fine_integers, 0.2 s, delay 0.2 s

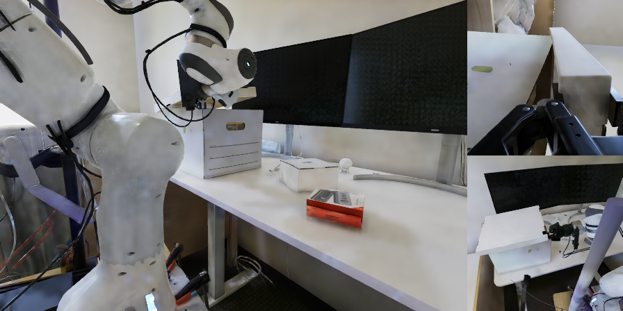R 275 361 317, -2 99 -13, -4 13 99, 39. Camera -60 -428 253, 54 82 -19, 83 -55 0
27531,36118,31683,-609,23517,20611,3853

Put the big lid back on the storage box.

31330,36333,31251,-614,23501,20645,1988
